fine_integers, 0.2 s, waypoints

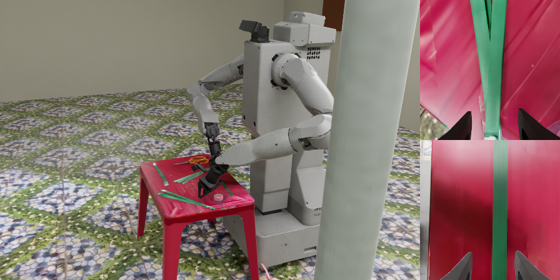R 306 38 46, -6 46 -89, 100 -2 -8, 35. L 472 242 54, 33 -33 -89, -81 -58 -8, 38. Camera 979 1692 870, -33 -88 -34, -94 35 0
30631,3813,4617,-19680,-18897,-3953,3508,47198,24186,5408,25880,-13570,6806,3797

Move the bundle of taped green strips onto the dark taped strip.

30651,3792,4627,-19660,-18914,-3948,3452,47269,24349,5015,25929,-13548,6879,3836
